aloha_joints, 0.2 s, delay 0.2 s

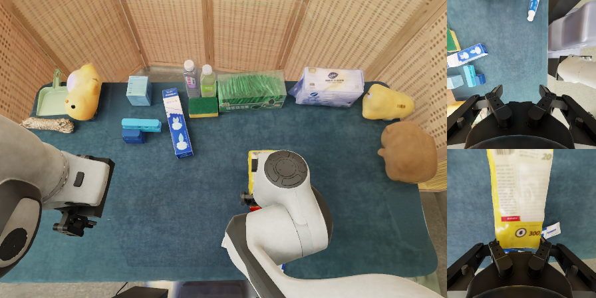R joints 11 -5 7 -155 -5 148 -26, 378 -134 118, -2 -6 -100, 5 -100 6, 73. L joints 0 -40 -1 -154 0 113 44, 325 249 298, -3 1 -100, -100 0 3, 85. Camera 263 -20 831, 35 2 -93, 8 -100 1
[0.005, -0.696, -0.014, -2.692, 0.007, 1.968, 0.773, 1.00, 0.194, -0.089, 0.120, -2.706, -0.083, 2.577, -0.446, 0.86]

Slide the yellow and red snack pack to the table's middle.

[0.005, -0.696, -0.014, -2.692, 0.007, 1.968, 0.773, 1.00, 0.260, -0.105, 0.201, -2.668, -0.080, 2.533, -0.312, 0.40]
